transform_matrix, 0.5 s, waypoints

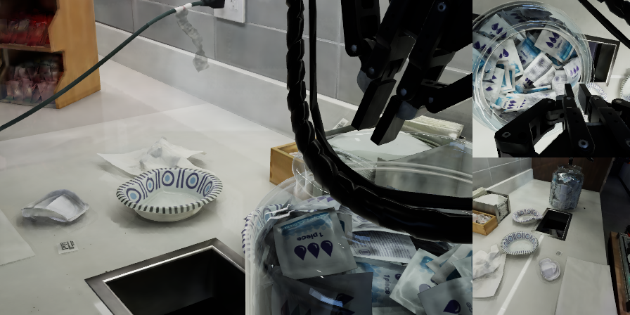R 516 -276 280, -9 35 -93, -19 91 36, 14. Camera 228 -569 406, 48 80 -36, 86 -52 0
matrix: -0.977 -0.191 -0.091 0.516 -0.211 0.913 0.349 -0.276 0.016 0.361 -0.933 0.280; gripper: 0.014

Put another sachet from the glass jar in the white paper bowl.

matrix: -0.980 -0.150 -0.127 0.509 -0.185 0.926 0.329 -0.289 0.068 0.346 -0.936 0.277
